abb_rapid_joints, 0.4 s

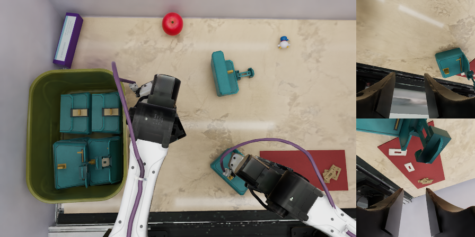R joints 52 105 92 -82 14 -17, 218 -112 155, 12 -23 -97, 92 -33 20, 37. L joints -13 111 112 -87 1 -38, 332 201 199, 5 -4 -100, 41 -91 5, 40. Camera 307 199 870, 12 -4 -99, -1 -100 4
T_ROB_R: MoveAbsJ [51.8,105.4,91.6,-81.6,14.2,-16.8], vmax, fine, tool0;
T_ROB_R: g_MoveTo 37.2;
T_ROB_L: MoveAbsJ [-13.2,111.1,112.2,-87.4,1.4,-37.5], vmax, fine, tool0;
T_ROB_L: g_MoveTo 40.2;

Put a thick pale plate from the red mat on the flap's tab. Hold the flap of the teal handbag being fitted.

T_ROB_R: MoveAbsJ [48.7,102.8,88.2,-79.0,12.1,-7.1], vmax, fine, tool0;
T_ROB_R: g_MoveTo 36.4;
T_ROB_L: MoveAbsJ [-20.4,115.7,112.7,-86.0,2.2,-52.7], vmax, fine, tool0;
T_ROB_L: g_MoveTo 40.4;
